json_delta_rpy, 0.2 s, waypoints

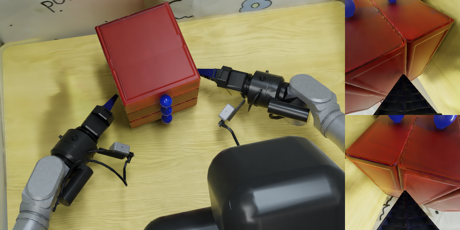R 470 -36 88, 46 85 -25, -3 30 95, 0. L 440 176 89, 67 -63 -40, -8 48 -88, 0. Camera 48 109 1266, 26 -6 -96, -21 -98 0

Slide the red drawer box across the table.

{"right": {"position": {"x": -0.3, "y": 9.2, "z": 5.6}, "rotation": {"roll": 1.0, "pitch": -0.2, "yaw": 1.2}}, "left": {"position": {"x": 4.2, "y": -12.1, "z": 3.7}, "rotation": {"roll": -1.0, "pitch": -0.2, "yaw": -1.0}}}
